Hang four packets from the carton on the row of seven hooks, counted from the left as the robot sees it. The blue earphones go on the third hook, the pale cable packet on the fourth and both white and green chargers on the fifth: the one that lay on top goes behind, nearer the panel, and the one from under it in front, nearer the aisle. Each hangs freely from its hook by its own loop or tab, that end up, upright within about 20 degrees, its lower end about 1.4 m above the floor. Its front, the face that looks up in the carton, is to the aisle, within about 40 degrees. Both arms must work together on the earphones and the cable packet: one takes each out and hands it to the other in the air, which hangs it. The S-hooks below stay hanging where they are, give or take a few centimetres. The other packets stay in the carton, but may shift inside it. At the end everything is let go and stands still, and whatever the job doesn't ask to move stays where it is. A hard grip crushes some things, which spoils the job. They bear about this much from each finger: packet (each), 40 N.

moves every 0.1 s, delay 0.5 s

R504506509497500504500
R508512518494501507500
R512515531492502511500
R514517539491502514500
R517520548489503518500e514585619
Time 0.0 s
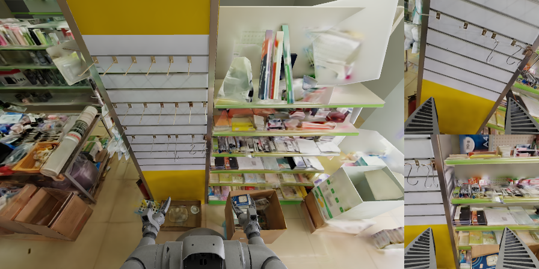C546 R563767371495539592600502504119e548724211 L436768368500540592595471513119e454722206

R518522554487503520500e542565623
R520524555487503519500e568538605
R526532554484504519500e577518592
R531541550481509520500e563510588
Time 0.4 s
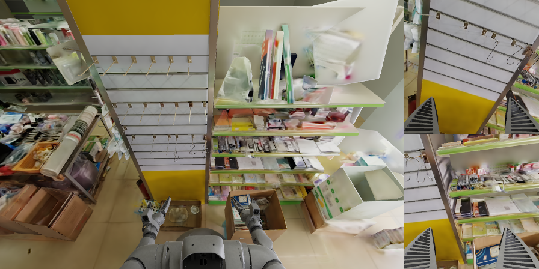C546 R568775377492548587599514501119e549741225 L436768368500540592595471513119e454722206

R535547548478513521500e549503585
R534553538477517520500e533499570
R530555529478519517500e520497552
R521554514481520512500e507498528
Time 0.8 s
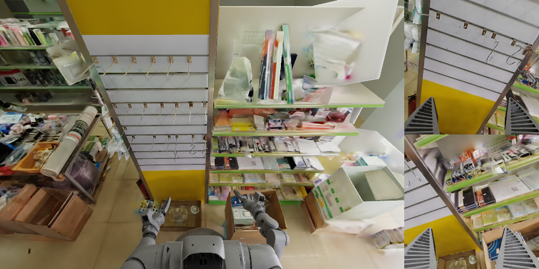C546 R571784392482557580593536495119e559762259 L436768368500540592595471513119e454722206

R513548503484519509500
R507546494485519507500
R504547490485519505500e551487474
R514553480483521502500e564479474
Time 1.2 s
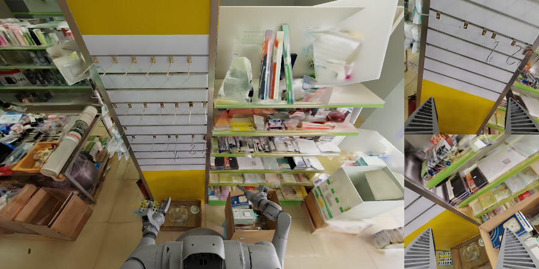C546 R581805406479573565577553466119e573764280 L436768368500540592595471513119e454722206

R520555476483523500500e558476488
R520553477484523499500
R520549479485522499500
R516543485486521500500e522486527
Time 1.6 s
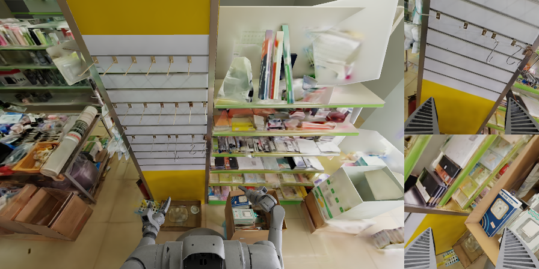C546 R581821406483582555562552441119e578762284 L436768368500540592595471513119e454722206

R514541488486521500500e512490533
R516534495488520499500
R512529498490518500500
R505523498493513501500
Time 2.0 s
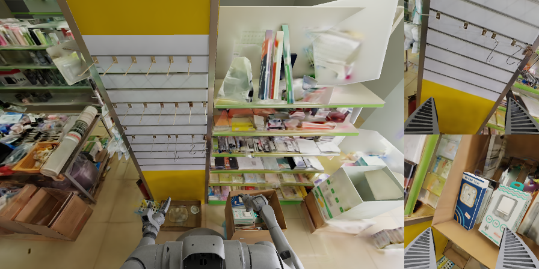C546 R583847394494594535537535414119e596755282 L436768368500540592595471513119e454722206

R503518498495510501500
R500509498497505501500e499499511
R499502500e503497506
R504497505
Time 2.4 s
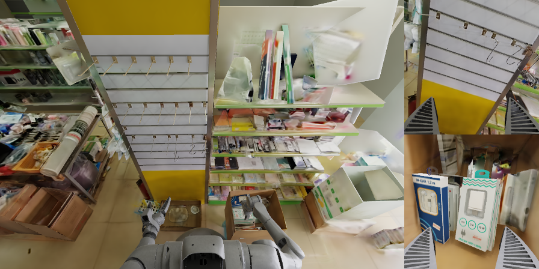C546 R586864387500599517512516402119e598753291 L436768368500540592595471513119e454722206

R501498504
R501498503
R501498503
R501499503
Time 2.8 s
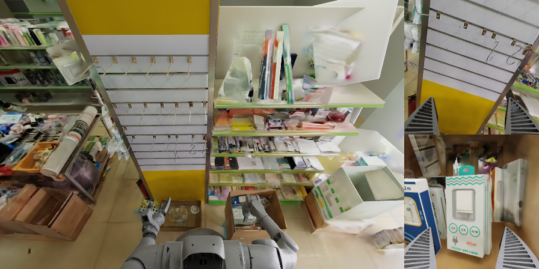C546 R587869385500599511504511401119e596754296 L436768368500540592595471513119e454722206

R500499502
hold
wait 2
R501515501497500500500
R501529501494500500500
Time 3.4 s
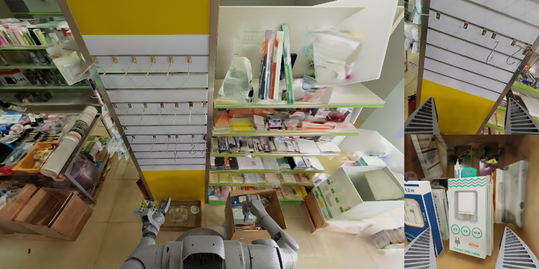C546 R587868386501599512504512401119e595754297 L436768368500540592595471513119e454722206

R498522503495499501500
R497516506497499501500e491497522
R498519503497499501500e492496522
R502513505
R500510506
R497513501
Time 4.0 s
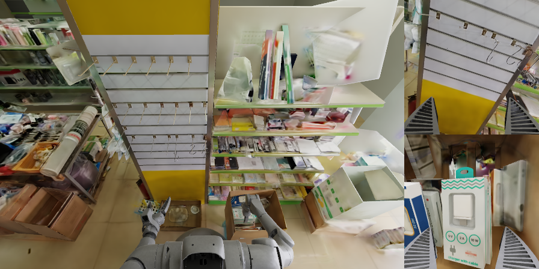C546 R588875386501600507503507400119e592755302 L436768368500540592595471513119e454722206

R497511500
R498508500
R499507500e499497507
R498507499e500497507
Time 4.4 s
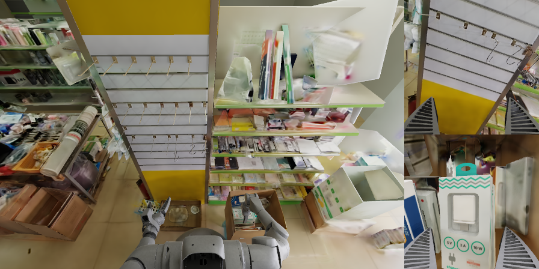C546 R588881387500600504504504400119e588754309 L436768368500540592595471513119e454722206

R503504503
R502505502
R498504499
R498501499
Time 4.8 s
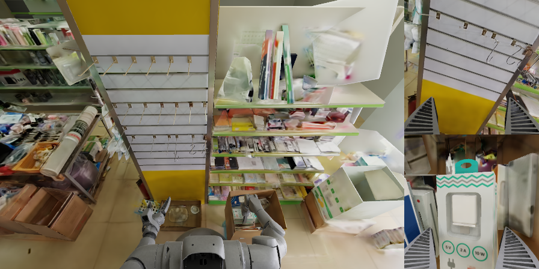C546 R587885387499600504504504400119e585754311 L436768368500540592595471513119e454722206

R499500499499500500495
R499500499499500500495
R498500498500500500489
R499499496500500500489e509497498
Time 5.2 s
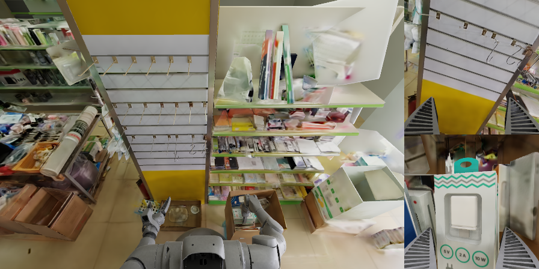C546 R588887387500600504504504400119e584754313 L436768368500540592595471513119e454722206

R500499495499500500489e510497498
R502498496499500500489
R502499496499500500491
R502500497499500499495
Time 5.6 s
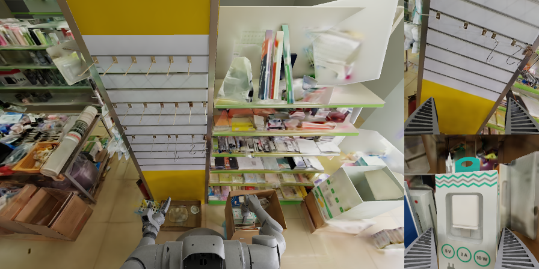C546 R587887388500600504504504400112e584754314 L436768368500540592595471513119e454722206

R500501497
R500501497
R500501497500500500507
R500501497
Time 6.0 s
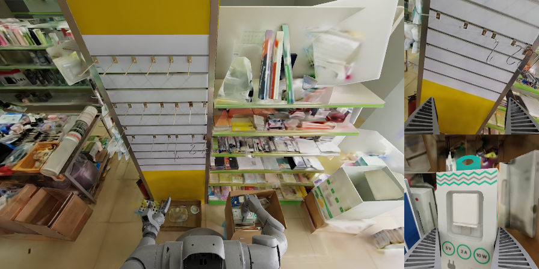C546 R587886387499600504504504400099e587753313 L436768368500540592595471513119e454722206

R500501498
R500501498
hold
hold
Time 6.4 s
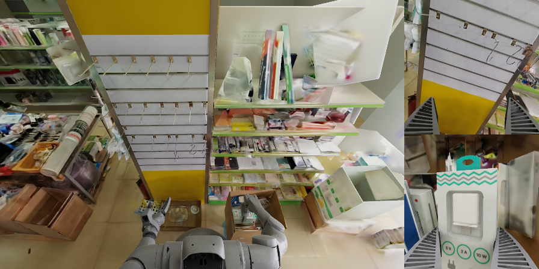C546 R587886387500600504504504400098e587753313 L436768368500540592595471513119e454722206

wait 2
R501492499499500500505
R502484499
R503474503502499500500
R504469504505499501500
R505457505511497501500
R507448504516496501500
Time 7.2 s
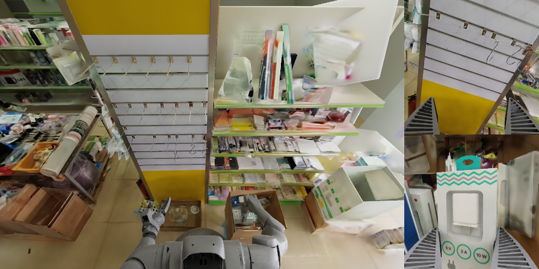C546 R587886387500600504504504400098e588753312 L436768368500540592595471513119e454722206

R506438503519494501500
R505434501521492501500
R493434503521490500500
R483439502520488498500
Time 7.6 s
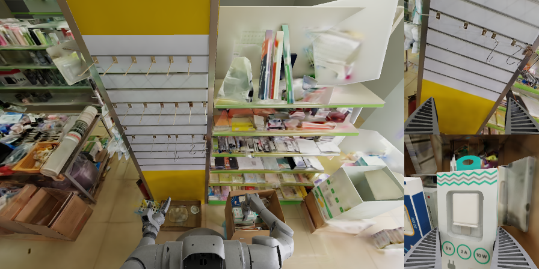C546 R587875388499600509506509401097e598749306 L436768368500540592595471513119e454722206

R466445507518486497500e514478475
R455451510517485496500e503496480
R443462506514486497500
R439462512514486497500
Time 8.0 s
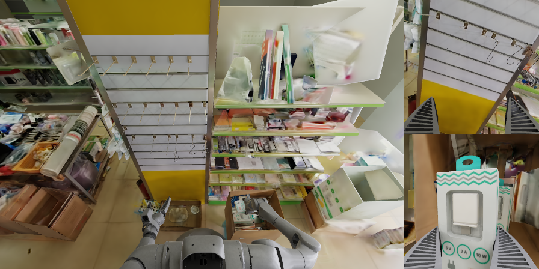C546 R587848394494593537513537408097e617737289 L436768368500540592595471513119e454722206

R439457519516485497500
R440453524517485497500e485523498
R440452521517485496500e483525499
R438454516516485497500
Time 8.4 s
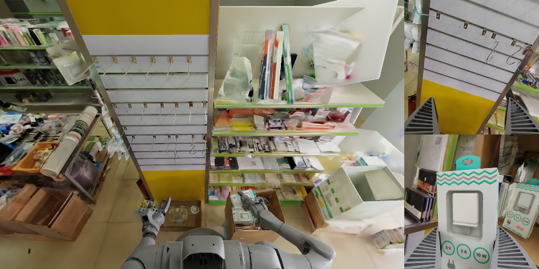C546 R570825399488579560534560427097e622729280 L436768368500540592595471513119e454722206

R438452515517485496500
R441448517519485495500
R441446515519484495500
R443445513520484494500
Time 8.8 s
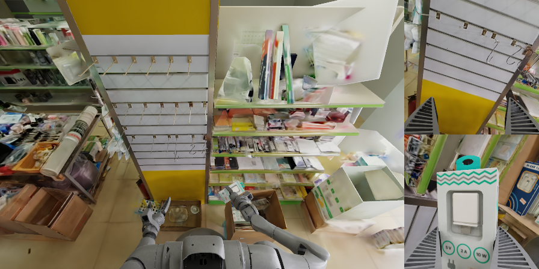C546 R550810405481568571550569448097e619734280 L436768368500540592595471513119e454722206

R445443511521485493500e484516510
R446443509521485494500e484515510
R449445506521485494500
R451446504521485493500
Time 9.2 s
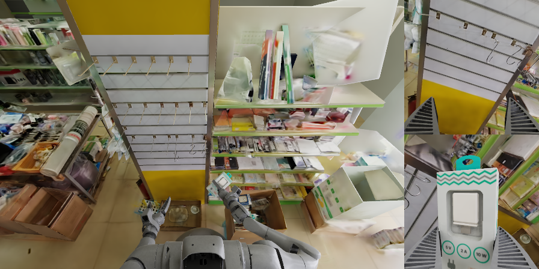C546 R524790411468550580565573481097e613742282 L436768368500540592595471513119e454722206

R453446503521486492505
R454444503522486493500
R454444503522486493500e486507523
R455445504522487492500e484506526
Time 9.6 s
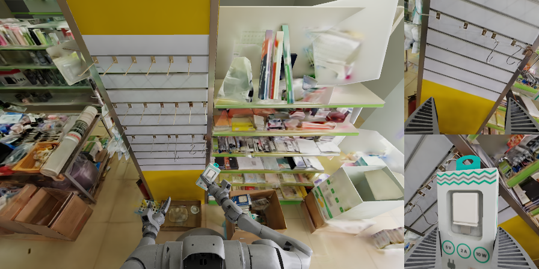C546 R506772414456532584572568512097e608746286 L436768368500540592595471513119e454722206

R455442508520488490500
R453440511519488489500
R458438519515493486500
R464441526510498484500e461488567
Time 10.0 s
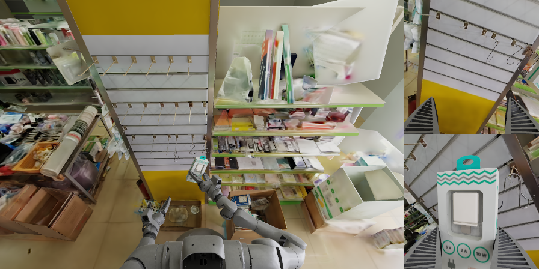C546 R487752414442514580574552544097e605748294 L436768368500540592595471513119e454722206

R472447528505502485500e454483566
R479454528501504487500
R486464522500504490500
R490469517501503493500
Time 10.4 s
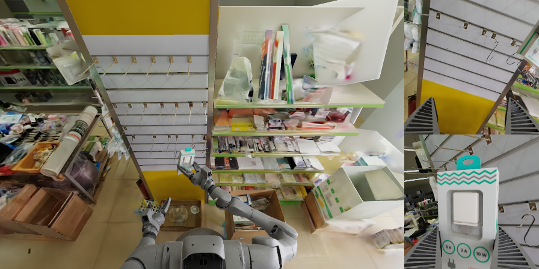C546 R470732417432505573571527565096e597748309 L436768368500540592595471513119e454722206

R494482508501502497500
R497489503e491498505
R499496500
R501497501
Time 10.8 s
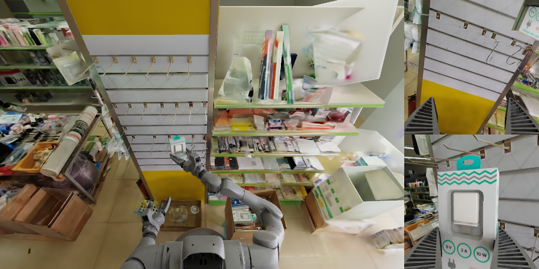C546 R460717428436516575577510563096e582742332 L436768368500540592595471513119e454722206

hold
R501498501
hold
hold
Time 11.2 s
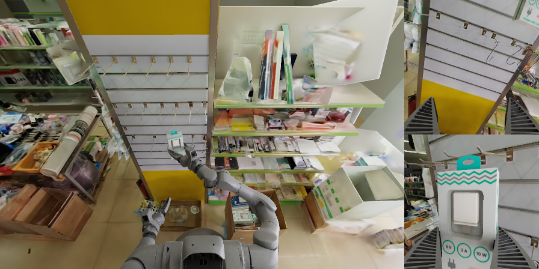C546 R458712431439519577579506562096e576738339 L436768368500540592595471513119e454722206

hold
hold
R498491506
R496482511
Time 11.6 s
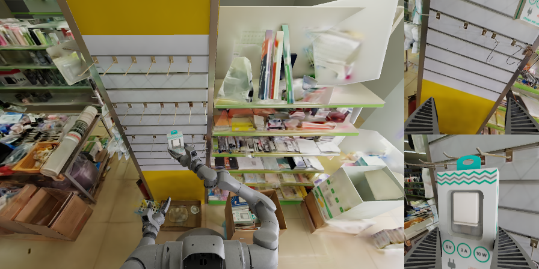C546 R458711431439518577579506561096e575738339 L436768368500540592595471513119e454722206

R494477514
R495480514501499500500
R497488513
R498495512e493498503
R499499510e493501501
R498503507
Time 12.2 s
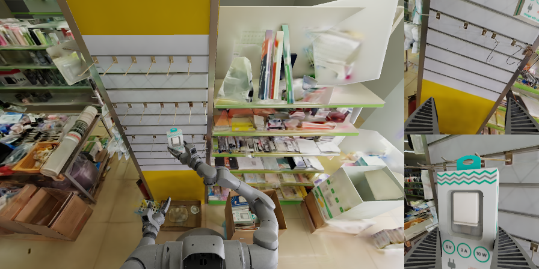C546 R458708434439519577579506561096e573736341 L436768368500540592595471513119e454722206

R499504507
R499503507
R498502507
R498502508
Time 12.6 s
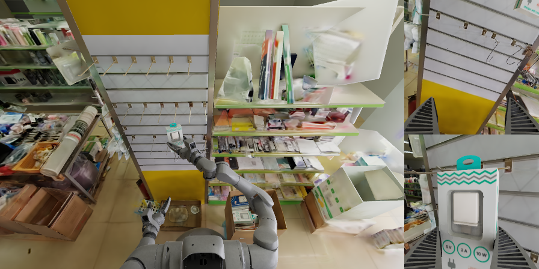C546 R457704439438518576578506562096e571733344 L436768368500540592595471513119e454722206

R498502509
R498501509501501500500
R497500512503502501500
R496499514504503501500
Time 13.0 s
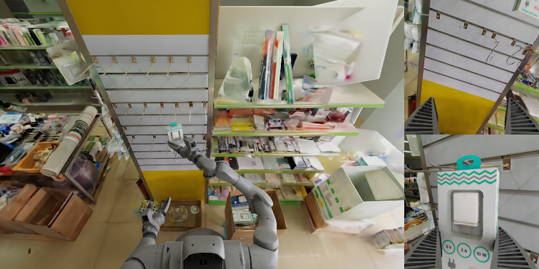C546 R457706442438519576578506562096e570733344 L436768368500540592595471513119e454722206

R496500518505505502500
R495500521507507502500
R495500525507507503500
R495500527507507503500
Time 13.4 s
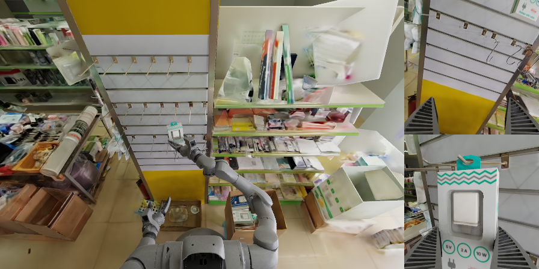C546 R457707446439518577579505561096e570733345 L436768368500540592595471513119e454722206

R496500531505505502500e479502499
R495500532502502501500e480497503
R497500525
R498497521501501501500
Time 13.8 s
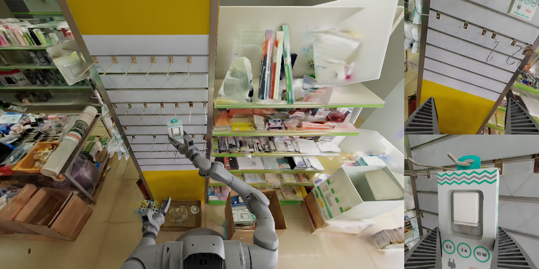C546 R456706454445509583584501555096e566735344 L436768368500540592595471513119e454722206

R499496520
R498496518502501500500
R497496514
R497496511501500501505
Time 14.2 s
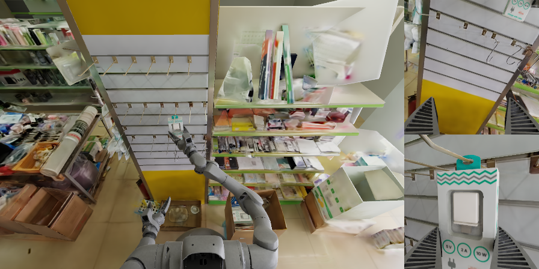C546 R455707466450504587587499550096e559735344 L436768368500540592595471513119e454722206

R498496507
R498496506
R498497506
R498497505
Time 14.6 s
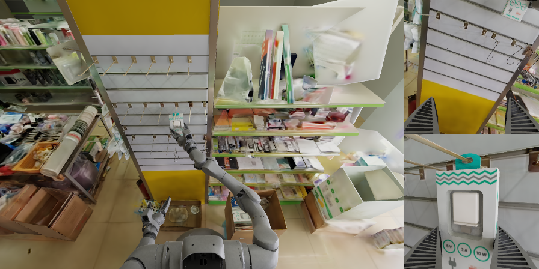C546 R456707475452503588588499548096e556733346 L436768368500540592595471513119e454722206

R498497505
R498498505501500500500
R498498505
R497498502
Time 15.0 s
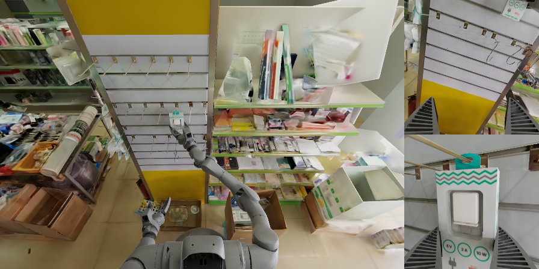C546 R456707478452502588588500548095e554731346 L436768368500540592595471513119e454722206

R498498500
R498498499
R498498500
R498498500
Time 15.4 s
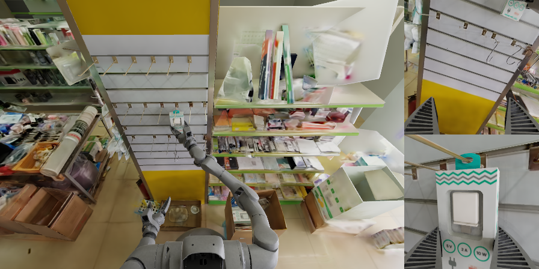C546 R456707480452502588588500548095e554731347 L436768368500540592595471513119e454722206

R498498499
R499497499
R499498500
hold
hold
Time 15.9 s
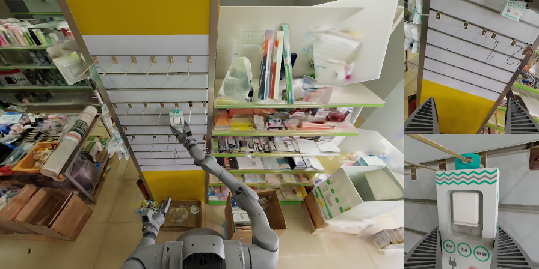C546 R455707480452502588588500548095e553730347 L436768368500540592595471513119e454722206

hold
hold
R500500500500500500521
R500500500500500500521
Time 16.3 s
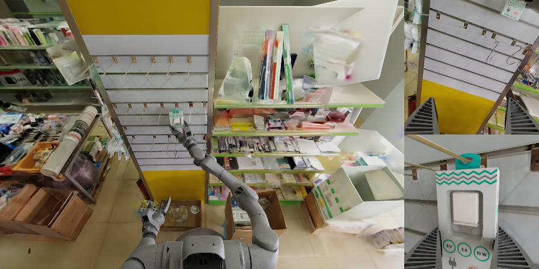C546 R455706480452501588588499548095e553730347 L436768368500540592595471513119e454722206

R500500500500500500514
hold
hold
hold
hold
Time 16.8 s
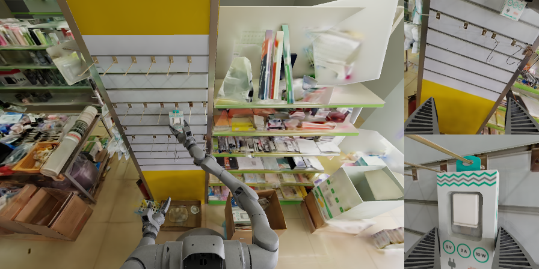C546 R455706480452501588588499548108e553730347 L436768368500540592595471513119e454722206

R506500489
R511500479
R520504467
R526505459
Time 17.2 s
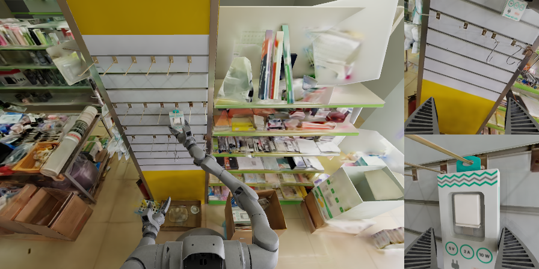C546 R455706480452501588588499548115e554730347 L436768368500540592595471513119e454722206

R533508448498501500500
R538512442498501501500
R541528445494501506500e533538452
R544543452490502511500e528541441
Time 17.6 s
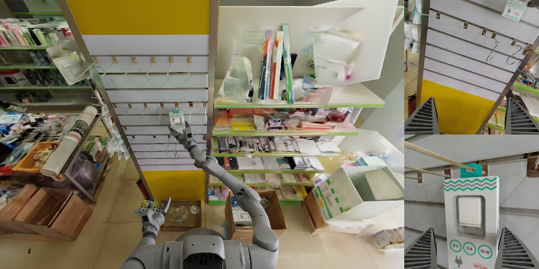C546 R457705474452500587587499548115e558733345 L436768368500540592595471513119e454722206

R541562460486502516500
R540566467484503519500
R540568470483503519500
R540567470484503519500
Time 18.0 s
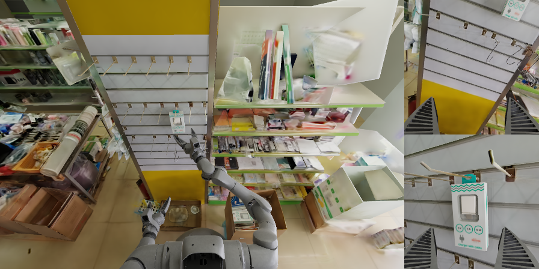C546 R470705454452500588588502548115e572742335 L436768368500540592595471513119e454722206

R541566471484504519500e513514428
R542567471483505519500e508509430
R540567470483506517500
R542565470483507516500
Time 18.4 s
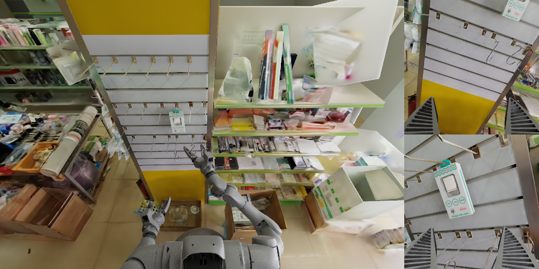C546 R486724440455504589586530542115e581755311 L436768368500540592595471513119e454722206

R543562471483508515500
R544562472483509513500
R545561472483510512500e495494454
R546561473483511511500e492494458
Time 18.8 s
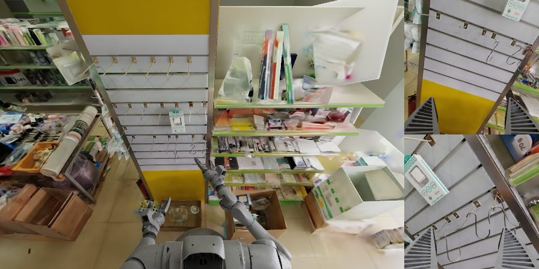C546 R503747430458511590575560528115e587760286 L436768368500540592595471513119e454722206

R545562471482512510500
R547560473481513509500
R549559474481514508500
R548557474481514507500
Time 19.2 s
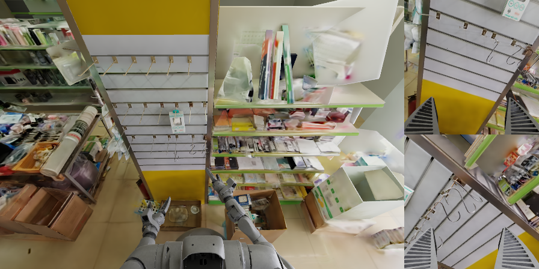C546 R521770421465523591563578504115e589758267 L436768368500540592595471513119e454722206

R549557474481514506500
R550555475481514505500e487501492
R550555475481515505500e486504497
R546555474481515506500
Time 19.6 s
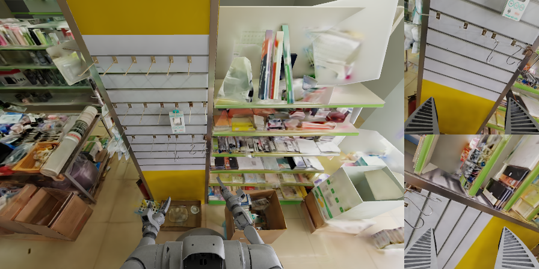C546 R539792411476541588549583475115e586756254 L436768368500540592595471513119e454722206

R547555475481515506500
R548553478481514505500
R541556480479512504500
R535558482478511503500
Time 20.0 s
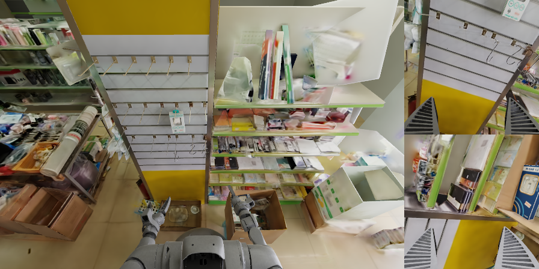C546 R559814402489561578535576445115e584755251 L436768368500540592595471513119e454722206

R522559487477508501500
R509560489476504500500
R502550496479502500500e526497562
R508539501482501498500e531490562
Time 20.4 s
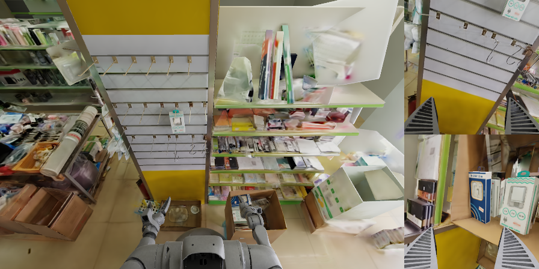C546 R577838391497580559516559421115e581758256 L436768368500540592595471513119e454722206

R520524506488501496505
R516514510493502497505
R504507505496501499500
R502501504
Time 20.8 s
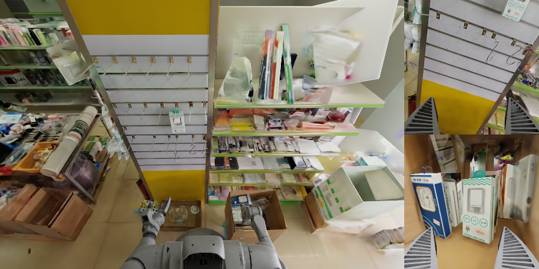C546 R579867381497597525508525403115e582761276 L436768368500540592595471513119e454722206

R502498502
hold
hold
hold
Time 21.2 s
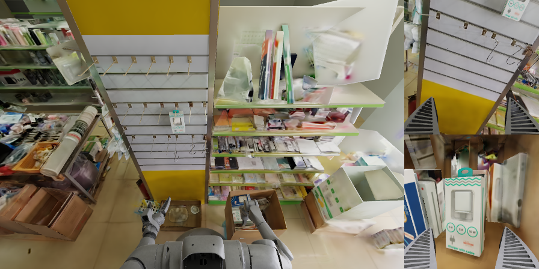C546 R583875381500599512507512401118e588759291 L436768368500540592595471513119e454722206

hold
hold
R500515503498500501500
R501528506497501501500
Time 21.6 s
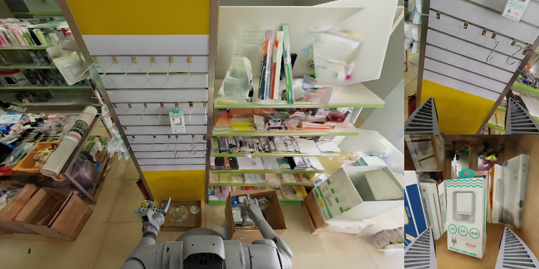C546 R584875382501599512507512401118e587759293 L436768368500540592595471513119e454722206

R500520509
R498516510499500500500
R498519507e491497522
R498514508e495496520
R503509509
R503510507
R499510504
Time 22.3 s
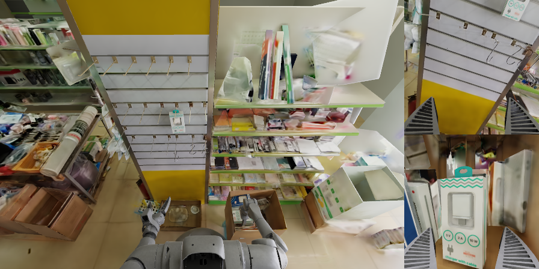C546 R585883382500600508506508401118e583759299 L436768368500540592595471513119e454722206

R498507504
R498506504
R498506504
R498505503
